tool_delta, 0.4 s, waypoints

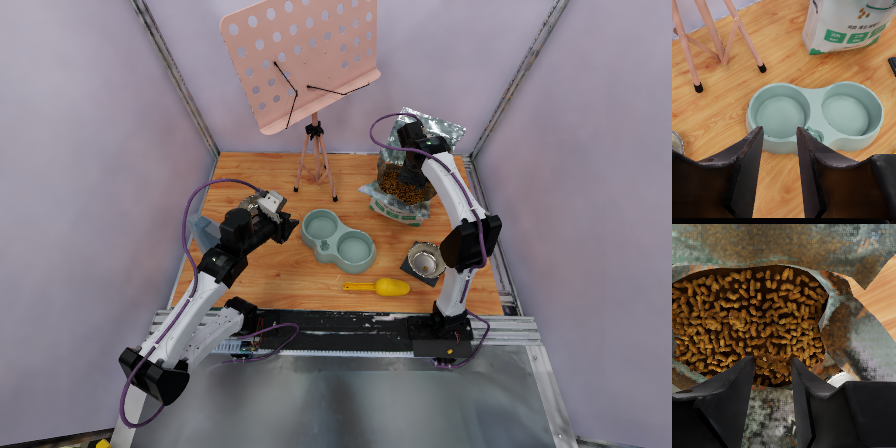R 244 727 588, 27 84 47, 89 -2 -46, 32. L -137 691 431, 60 26 75, 78 0 -63, 30. Camera 941, -1 86 51, 100 1 0

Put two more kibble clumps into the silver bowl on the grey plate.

R507504484500504503495 L500500500500500500499
